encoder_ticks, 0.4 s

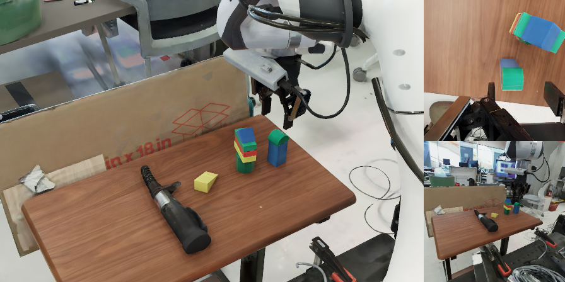R joints 5 30 -23 -108 16 136 52, 607 -182 122, 1 0 -100, 98 20 1, 56. Camera -187 406 839, 69 -38 -62, -48 -88 0
2105,2384,1782,816,2225,3590,2634,56

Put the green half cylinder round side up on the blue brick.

2122,2320,1761,827,2186,3516,2660,84
